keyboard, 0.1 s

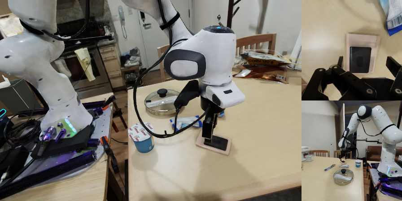R 144 427 389, -1 100 -1, 50 1 86, 88. Camera 475, -10 54 83, 98 17 0

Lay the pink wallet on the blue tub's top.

-
